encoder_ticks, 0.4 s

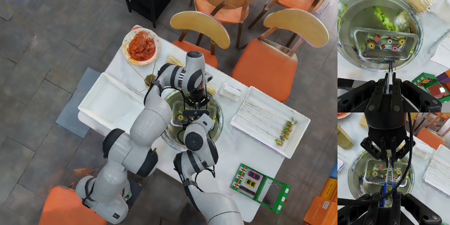R joints 4 12 34 -120 -27 142 24, 527 86 224, 33 3 -94, 50 -85 15, 28. L joints -6 37 2 -80 -26 92 -26, 598 121 178, -41 -39 -83, 51 -85 14, 14. Camera 352 144 1475, 12 8 -99, 52 -85 0
2094,2181,2434,688,1743,3666,2324,28,1981,2472,2069,1133,1756,3094,1750,14

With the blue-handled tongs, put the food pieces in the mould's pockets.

2093,2181,2435,688,1747,3666,2322,26,1981,2472,2069,1133,1756,3094,1750,14
